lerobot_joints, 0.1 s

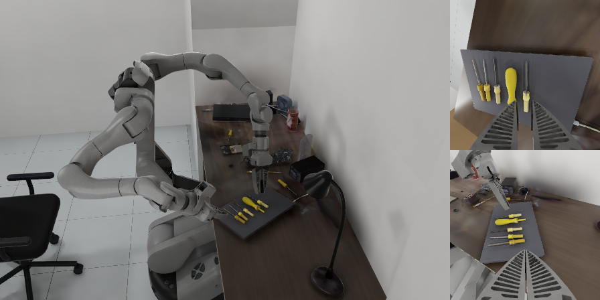R joints -150 -24 66 -141 32 -38 55, 287 -401 141, 66 35 -67, 47 -88 0, 0. L joints -14 -2 119 -60 58 -48 12, 473 -211 85, -7 -48 -88, 80 50 -34, 26. Camera 122 -1543 1239, 12 82 -56, 99 -14 0
{"right_j1.pos": -150.0, "right_j2.pos": -23.7, "right_j3.pos": 65.9, "right_j4.pos": -141.1, "right_j5.pos": 31.9, "right_j6.pos": -37.8, "right_j7.pos": 54.5, "right_grip.pos": 0, "left_j1.pos": -14.1, "left_j2.pos": -2.1, "left_j3.pos": 119.4, "left_j4.pos": -60.4, "left_j5.pos": 58.3, "left_j6.pos": -48.5, "left_j7.pos": 12.5, "left_grip.pos": 22}

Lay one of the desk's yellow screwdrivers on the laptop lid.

{"right_j1.pos": -150.0, "right_j2.pos": -23.7, "right_j3.pos": 65.9, "right_j4.pos": -141.1, "right_j5.pos": 31.9, "right_j6.pos": -37.8, "right_j7.pos": 54.5, "right_grip.pos": 0, "left_j1.pos": -14.8, "left_j2.pos": 2.3, "left_j3.pos": 119.3, "left_j4.pos": -62.7, "left_j5.pos": 60.0, "left_j6.pos": -47.0, "left_j7.pos": 16.5, "left_grip.pos": 22}
